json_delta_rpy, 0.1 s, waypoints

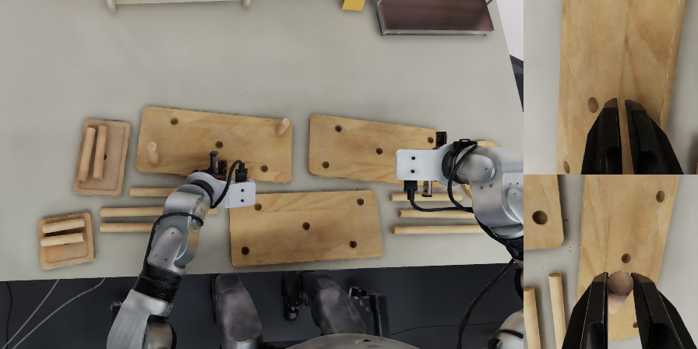R 342 -156 120, 32 22 -92, 94 5 33, 15. L 348 170 26, 66 -35 -67, -73 -8 -68, 4. Camera 146 204 704, 26 -15 -95, 0 -99 16

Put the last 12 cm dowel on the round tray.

{"right": {"position": {"x": -2.2, "y": -55.0, "z": -7.8}, "rotation": {"roll": -10.2, "pitch": -3.0, "yaw": -0.6}, "grip": 0.00}, "left": {"position": {"x": -2.0, "y": 0.1, "z": -3.7}, "rotation": {"roll": 0.0, "pitch": 1.3, "yaw": -0.3}, "grip": 0.06}}
